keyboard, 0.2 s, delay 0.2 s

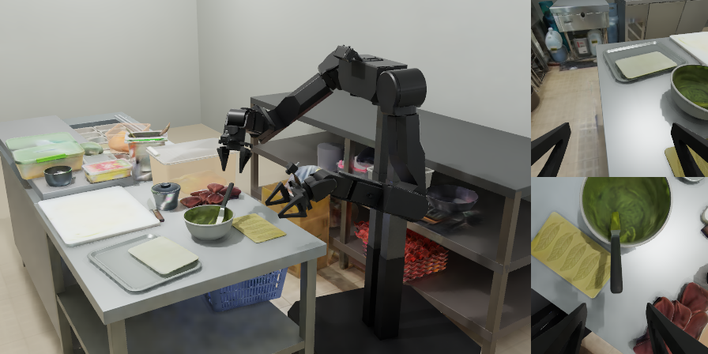R -110 626 1797, -13 93 -35, -94 0 35, 57. L 29 651 1522, -87 36 -34, -36 2 93, 99. Camera 800, 0 34 94, 100 0 0

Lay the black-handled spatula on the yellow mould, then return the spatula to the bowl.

R> d1 f2 i1 x1
